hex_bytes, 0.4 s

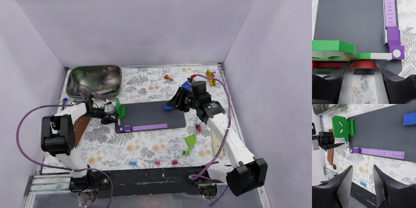R 81 731 399, -57 61 55, 74 67 4, 38. L -228 914 406, 87 48 9, 10 0 -99, 34. Camera 966, 1 88 48, 100 -1 0

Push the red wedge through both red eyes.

80080080080080080096E802794809800800800FFF
